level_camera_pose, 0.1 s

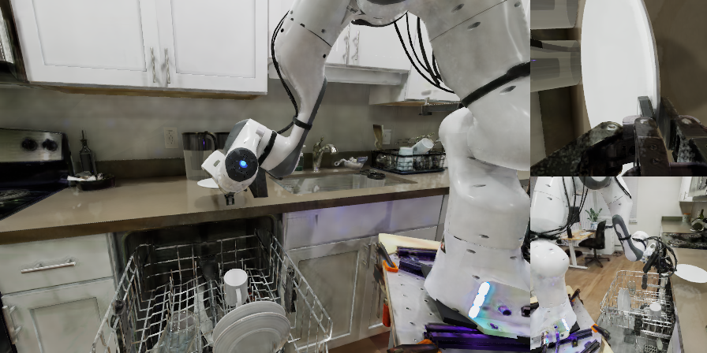R -135 222 776, -25 41 88, 12 91 -40, 6. Camera 299, 0 22 97, 100 0 0
R466555444475541588512591460006

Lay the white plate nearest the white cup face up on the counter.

R464560450475541588513591461000
